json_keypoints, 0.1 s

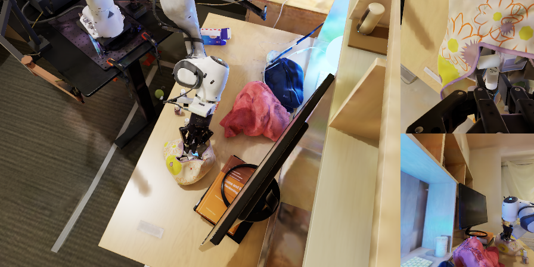R 729 -217 94, 17 -63 -75, 51 72 -48, 23. Camera 1074 -530 1138, -31 33 -89, 74 67 -1
{"arm": {"points": [707.8, -141.0, 184.5, 717.8, -232.4, 104.4, 739.8, -201.4, 83.5]}}

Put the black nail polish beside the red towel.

{"arm": {"points": [717.2, -145.7, 175.4, 726.3, -236.8, 94.8, 748.9, -205.3, 73.8]}}
